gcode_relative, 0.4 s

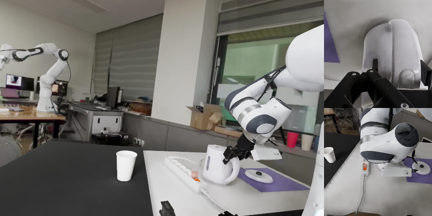R 493 -181 117, 56 5 -83, -10 100 0, 61. Camera -154 377 364, 96 -29 -5, -28 -95 12

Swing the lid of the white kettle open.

G91 G1 X-1.9 Y-0.3 Z2.8 A0.0 B0.0 C0.0 S64.2
